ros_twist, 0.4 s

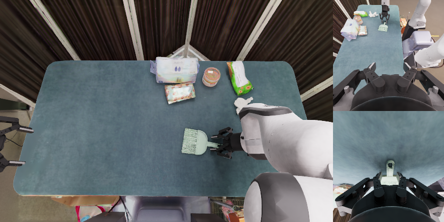R 404 -257 23, 9 60 -79, -99 16 1, 47. L 325 378 319, 1 -56 -83, -100 -3 0, 85. Camera 234 -36 850, 37 0 -93, 2 -100 0

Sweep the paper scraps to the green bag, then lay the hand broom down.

right_twist: {linear: {x: -0.002, y: -0.014, z: 0.077}, angular: {x: -0.13, y: 0.01, z: 0.00}}
right_gripper: {position: 0.085}
left_twist: {linear: {x: 0.000, y: 0.000, z: 0.000}, angular: {x: 0.00, y: 0.00, z: 0.00}}
left_gripper: {position: 0.085}
